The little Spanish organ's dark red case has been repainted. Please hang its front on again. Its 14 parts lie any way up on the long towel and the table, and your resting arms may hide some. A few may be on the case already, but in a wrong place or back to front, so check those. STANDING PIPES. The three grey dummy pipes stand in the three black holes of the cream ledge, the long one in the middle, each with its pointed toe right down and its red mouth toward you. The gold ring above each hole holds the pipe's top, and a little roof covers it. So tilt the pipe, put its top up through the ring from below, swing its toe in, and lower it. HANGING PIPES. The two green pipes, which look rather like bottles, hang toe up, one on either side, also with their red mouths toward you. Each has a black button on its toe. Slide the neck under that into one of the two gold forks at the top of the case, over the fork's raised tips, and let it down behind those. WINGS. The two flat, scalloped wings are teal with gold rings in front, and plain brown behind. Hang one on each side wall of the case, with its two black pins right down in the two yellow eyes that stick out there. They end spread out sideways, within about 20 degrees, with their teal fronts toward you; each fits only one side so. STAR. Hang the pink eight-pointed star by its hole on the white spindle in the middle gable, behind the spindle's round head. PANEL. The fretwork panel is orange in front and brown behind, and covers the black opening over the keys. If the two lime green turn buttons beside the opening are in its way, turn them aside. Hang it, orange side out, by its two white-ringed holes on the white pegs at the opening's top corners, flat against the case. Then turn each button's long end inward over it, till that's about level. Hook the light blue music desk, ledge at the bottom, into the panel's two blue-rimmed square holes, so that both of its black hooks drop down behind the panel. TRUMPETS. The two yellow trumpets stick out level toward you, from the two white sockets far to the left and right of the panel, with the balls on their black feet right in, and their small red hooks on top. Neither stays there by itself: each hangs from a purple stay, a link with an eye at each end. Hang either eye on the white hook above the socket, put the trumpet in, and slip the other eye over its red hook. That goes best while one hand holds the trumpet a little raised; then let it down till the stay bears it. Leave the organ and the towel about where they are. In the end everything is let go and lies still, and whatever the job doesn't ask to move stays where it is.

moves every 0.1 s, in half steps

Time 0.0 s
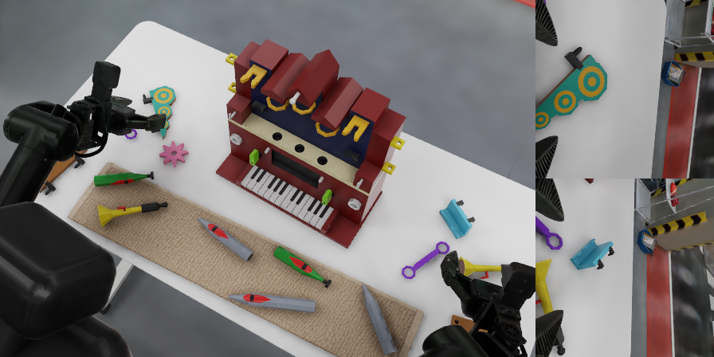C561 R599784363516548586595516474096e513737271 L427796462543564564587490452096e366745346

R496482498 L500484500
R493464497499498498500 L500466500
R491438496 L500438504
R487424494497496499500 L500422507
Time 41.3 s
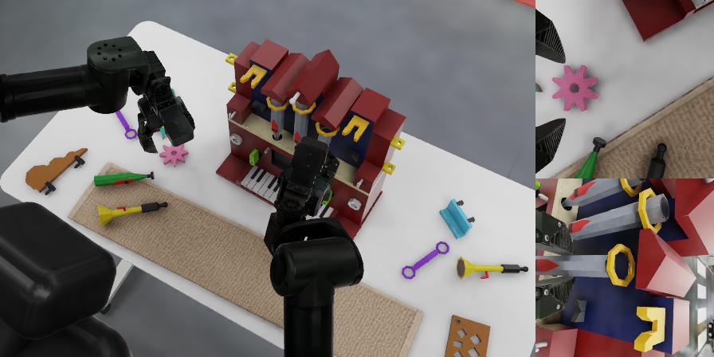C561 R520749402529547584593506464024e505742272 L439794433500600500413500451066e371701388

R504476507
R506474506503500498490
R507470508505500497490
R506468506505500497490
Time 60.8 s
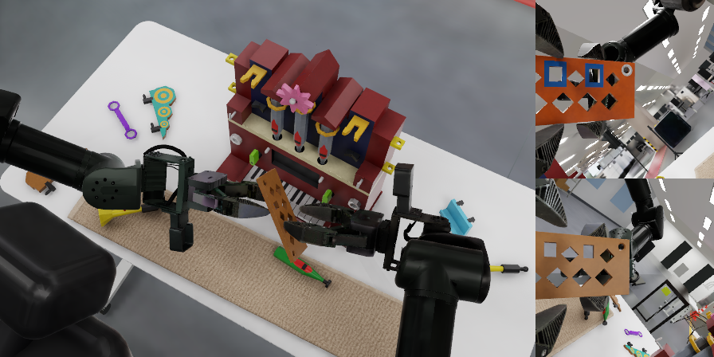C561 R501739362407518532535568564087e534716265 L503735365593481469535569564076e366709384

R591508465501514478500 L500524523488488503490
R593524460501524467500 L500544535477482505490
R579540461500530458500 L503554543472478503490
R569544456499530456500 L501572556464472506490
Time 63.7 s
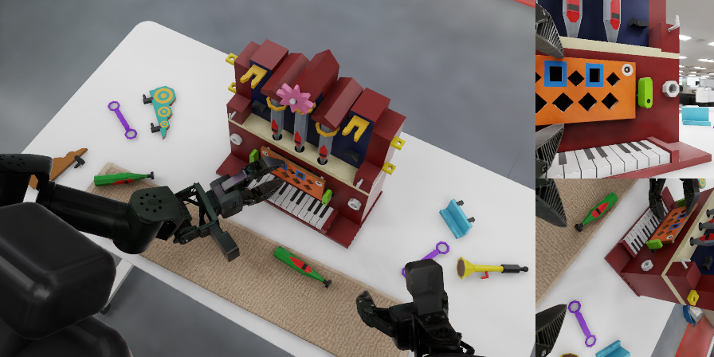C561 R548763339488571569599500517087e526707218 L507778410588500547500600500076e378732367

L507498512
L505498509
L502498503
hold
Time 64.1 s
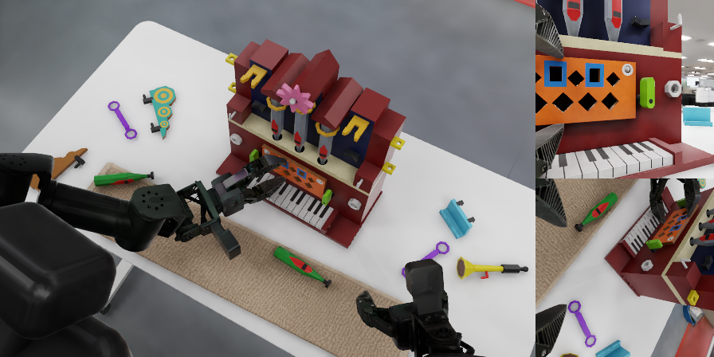C561 R548763339488571569599500517087e526707218 L508778411588500547500600500076e379732367

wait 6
L501498502
hold
L501498502500498500490
L501500502500496500490
hold
hold
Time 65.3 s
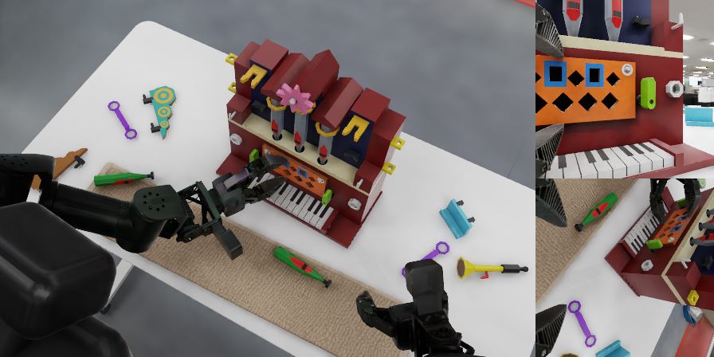C561 R548763339488571569599500517087e526707218 L508778411588500548500600500076e380732367

hold
hold
L501500502499500498514
L501500502499500498511
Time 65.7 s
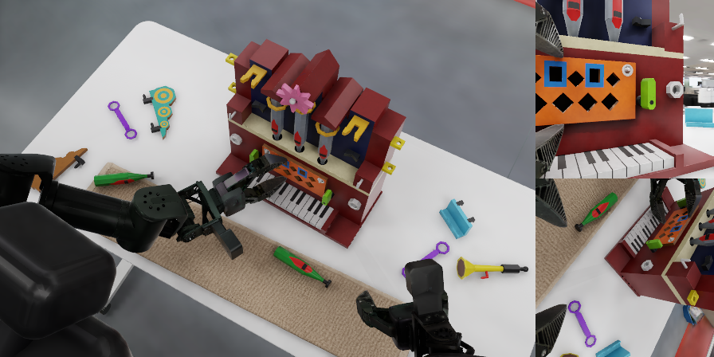C561 R548763339488571569599500517087e526707218 L508778411588500548501600499077e380732367

L501500502500498500508
hold
L500502496
L498504497
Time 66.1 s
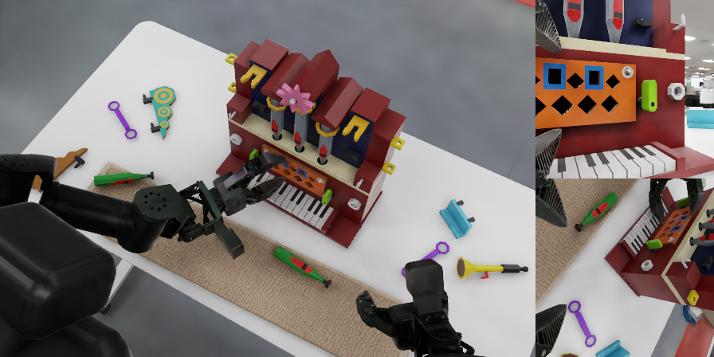C561 R548763339488571569599500517087e526707218 L508777411587499548501600500085e380732367

hold
R492504514504504500493 L483502492
R485508530507508500493 L469502484
R467516550511512503479 L441502468485496495491
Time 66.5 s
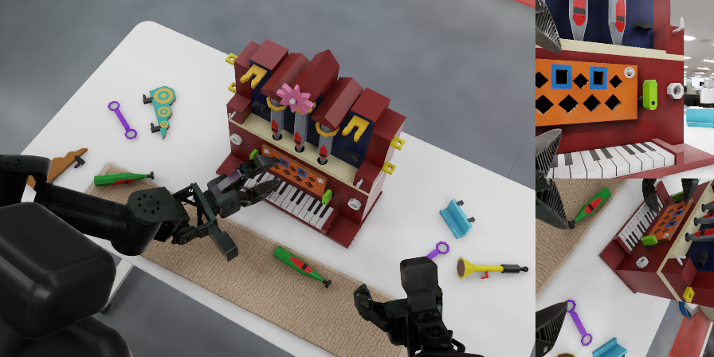C561 R547764343492568573599498512081e524711219 L504777409587500549501600498085e375732366

R462518565515516502482 L424498455469492488491
R447522586520520502465 L428496459456486482479
R440524602524526502472 L441494465450484479483
R429526611525526503460 L451490474447482478474
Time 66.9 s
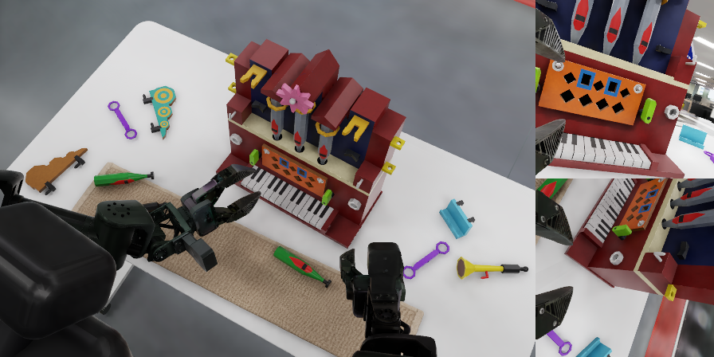C561 R542768358505559580600496496051e518724225 L492777402583505555513595472068e362734363

R428526612525524503470 L452492482447482478482
R438522598523522503467 L460488492449482477473
R445522583519518505479e426564559 L462490500448482480480
R459518560514512503479 L469488510447482478471
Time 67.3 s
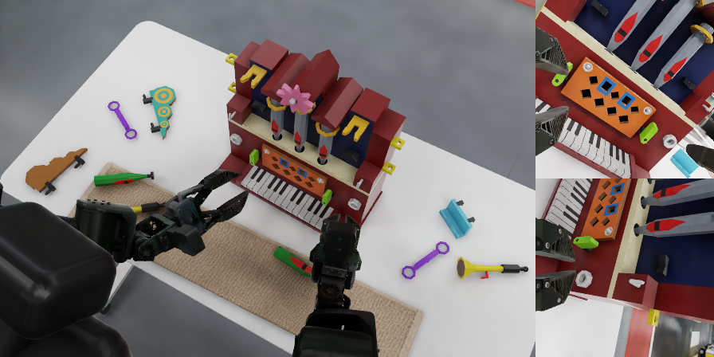C561 R530772378520544587598499478009e503740238 L483776400576518562534571438036e353735358

R468516543509510504487 L473488517449482477480
R486510523504506502494 L476490526450482479477
R489506509 L482488532450482479486
L487486543450482479488e493510481
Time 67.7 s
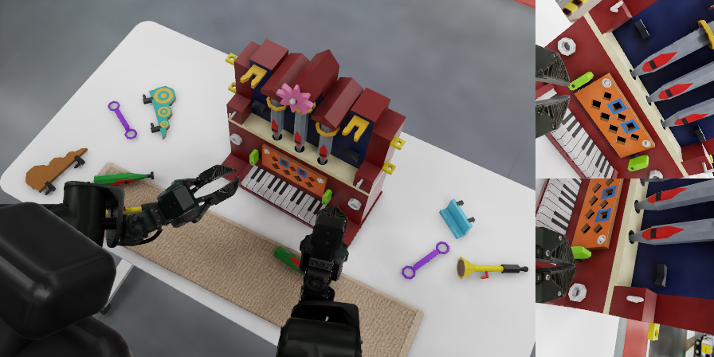C561 R528773383523542588597501474000e499744242 L479775405572531562551537422011e349736354

R497504499 L492486549450482479494e503512482
R497504499 L494488548455482480500
R498502501 L495488545465486484500
L495496534475490490494
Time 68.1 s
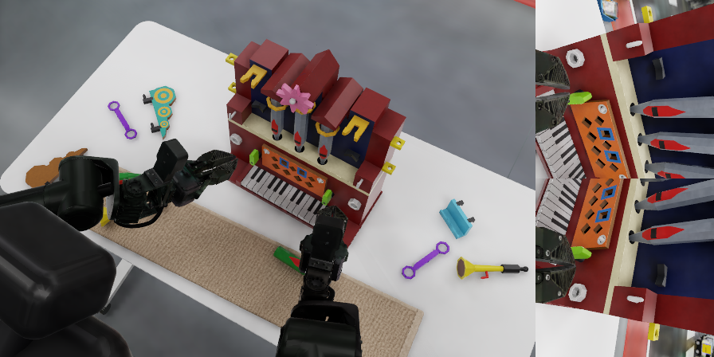C561 R528773383523542588597501474000e499744242 L478774413571540559562506421004e350737352

L498496527481492493494
L500500512489496497500
L499498505
hold
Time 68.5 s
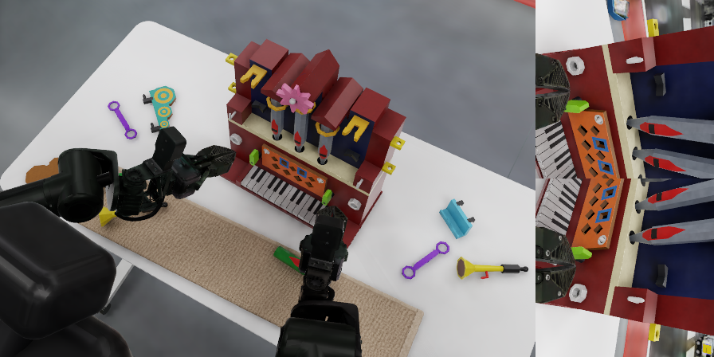C561 R527773383523542588597501474000e499744243 L477774415570543558564500423000e351738353

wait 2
R501508513 L514504508
R504514526 L527510514
R504514533 L533514515501502497500
R506512534 L533514512
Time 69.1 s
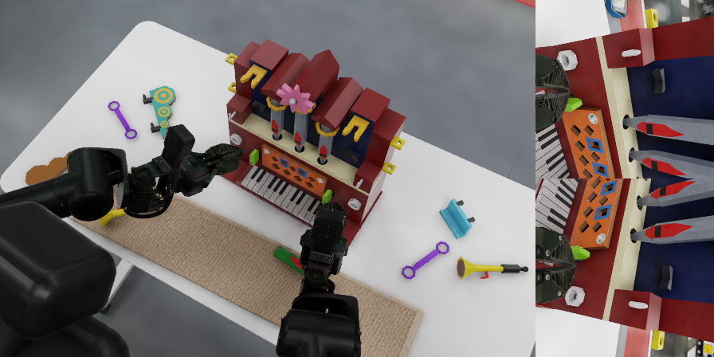C561 R528776387523543588597501474000e499744247 L482775418571542557563499423000e355739353

R497506525 L524510504
R489498516 L522500494
R482494513 L517496490
R481494511 L517498490
